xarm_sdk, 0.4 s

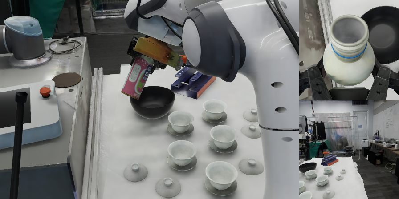R 729 300 216, 29 41 -86, -3 -90 -44, 67. Camera -253 203 732, 83 6 -55, 5 -100 -4
arm.set_servo_cartesian([728.8, 299.6, 215.8, -153.2, -14.3, -9.2])
arm.set_gripper_position(664)

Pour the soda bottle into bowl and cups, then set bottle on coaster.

arm.set_servo_cartesian([711.4, 228.2, 216.2, -156.1, -18.8, -8.0])
arm.set_gripper_position(264)
